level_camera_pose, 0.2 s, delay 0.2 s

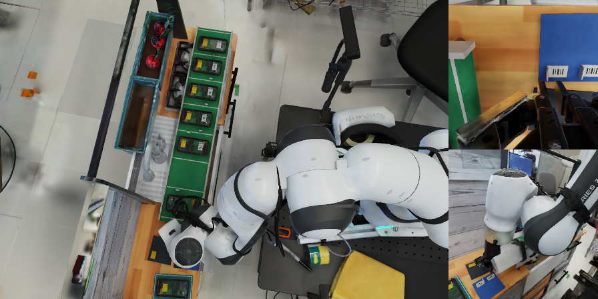R -149 1251 -19, -17 98 2, -13 0 -99, 15. Camera 1291, 0 97 25, 100 0 0
R463813245483598502487500401015

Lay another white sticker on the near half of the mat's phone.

R463815245483599502486500401015
